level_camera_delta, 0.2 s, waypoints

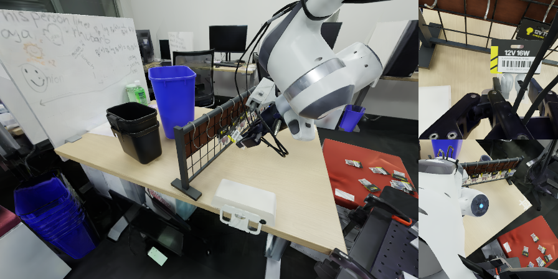R 105 302 460, -53 76 38, 46 -12 88, 37. Camera 460, -1 54 84, 100 1 0

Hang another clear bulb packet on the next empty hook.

R473494470492508510489
